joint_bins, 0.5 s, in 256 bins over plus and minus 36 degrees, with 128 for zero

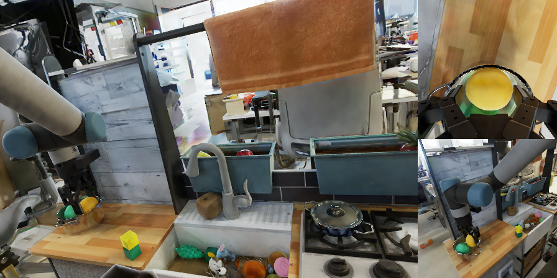R joints -158 -30 70 -127 -93 95, 658 396 67, -2 -7 -100, -96 -29 4, 70. Camera 179 -294 428, 86 41 -30, 37 -91 -19

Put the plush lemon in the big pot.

128 119 129 136 128 128 210
